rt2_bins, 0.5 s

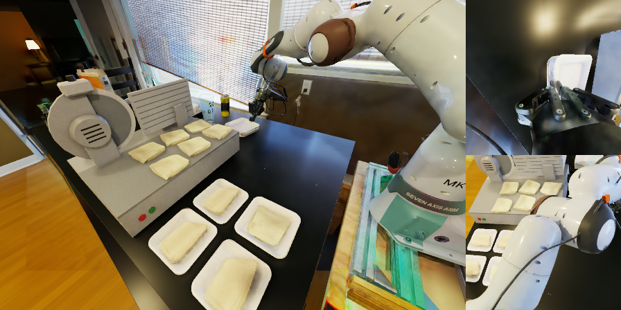R 664 -297 52, 10 46 -88, 20 86 47, 12. Camera 198 494 473, 50 -63 -59, -80 -60 -4

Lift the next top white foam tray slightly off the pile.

0 129 128 128 128 128 128 221
